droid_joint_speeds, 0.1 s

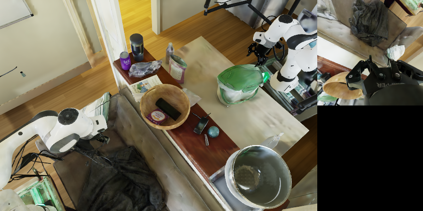R joints 10 -20 -5 -120 -1 110 -25, 495 47 477, 16 4 -99, -53 85 -5, 50. Camera 493 -443 1498, 30 41 -86, 81 -59 0

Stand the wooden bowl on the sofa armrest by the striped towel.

[0.04, 0.30, -0.02, 0.35, 0.00, 0.01, -0.28, 0.43]
